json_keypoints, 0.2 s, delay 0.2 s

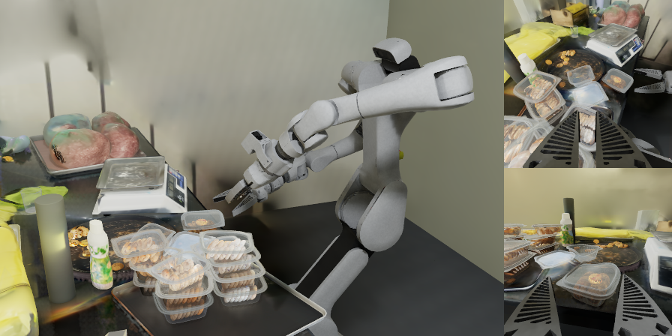R 205 -234 85, 92 29 -25, 31 -95 2, 119. L 255 110 269, 40 -58 -71, -82 -57 -1, 28. Base. Camera 581 1455 859, -25 -90 -34, -96 27 0
{"right": {"points": [94.6, -269.8, 115.1, 184.0, -168.6, 84.2, 226.7, -300.4, 86.4]}, "left": {"points": [206.9, 179.2, 354.0, 235.4, 96.2, 268.7, 274.9, 123.3, 269.1]}, "base": [0.0, 0.0, 0.000]}

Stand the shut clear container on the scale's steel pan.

{"right": {"points": [79.9, -269.6, 81.7, 175.5, -171.7, 58.0, 211.6, -306.9, 57.8]}, "left": {"points": [209.3, 190.8, 367.5, 241.4, 108.1, 282.9, 281.0, 138.4, 283.0]}, "base": [-0.3, -0.2, 0.000]}
